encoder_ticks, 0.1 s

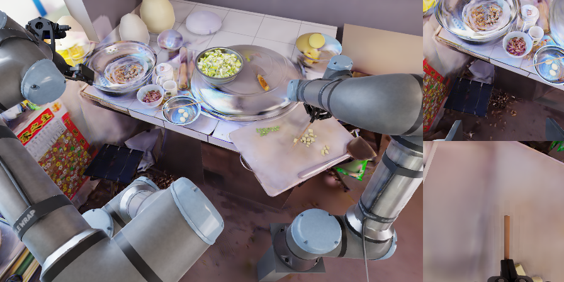R joints -93 -109 -111 -50 90 36, 529 -476 62, 0 0 -100, -63 -77 0, 4. L joints -44 -53 -110 -86 70 42, 372 376 435, 47 0 -88, 1 -100 0, 88. Camera -193 -28 940, 57 1 -82, 0 -100 -1
988,806,782,1482,3071,2453,4,1551,1440,796,1068,2847,2527,88

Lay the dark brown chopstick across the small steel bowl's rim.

988,832,796,1444,3071,2455,0,1551,1440,796,1068,2847,2527,88
